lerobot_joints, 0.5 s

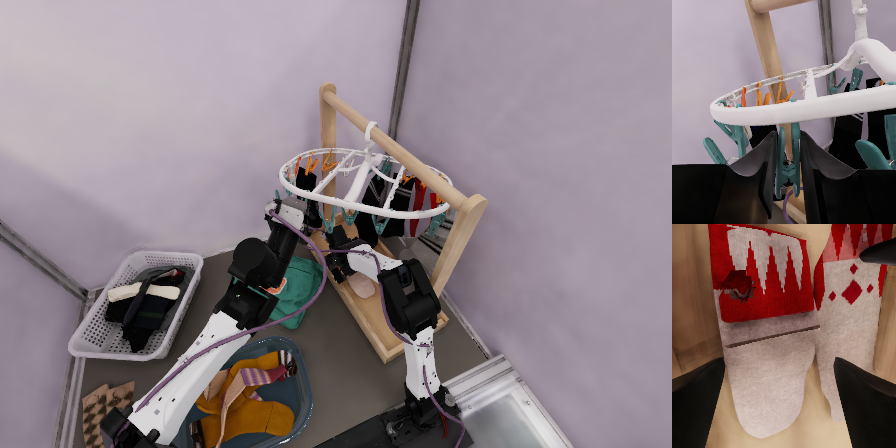R joints 6 116 84 -30 21 -8, 457 -325 48, 45 -30 -84, 6 -93 37, 85. L joints -52 115 117 17 -9 16, 410 -155 468, 70 -64 32, -61 -77 -20, 17. Camera -59 -41 916, 63 -26 -73, -38 -92 0
{"right_j1.pos": 6.2, "right_j2.pos": 115.6, "right_j3.pos": 83.9, "right_j4.pos": -30.1, "right_j5.pos": 20.8, "right_j6.pos": -8.4, "right_grip.pos": 99, "left_j1.pos": -52.5, "left_j2.pos": 114.9, "left_j3.pos": 117.5, "left_j4.pos": 17.0, "left_j5.pos": -9.1, "left_j6.pos": 15.7, "left_grip.pos": 20}

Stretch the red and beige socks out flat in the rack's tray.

{"right_j1.pos": 12.9, "right_j2.pos": 115.1, "right_j3.pos": 78.2, "right_j4.pos": -19.0, "right_j5.pos": 44.4, "right_j6.pos": -11.8, "right_grip.pos": 82, "left_j1.pos": -52.5, "left_j2.pos": 114.9, "left_j3.pos": 117.5, "left_j4.pos": 17.0, "left_j5.pos": -9.1, "left_j6.pos": 15.7, "left_grip.pos": 14}
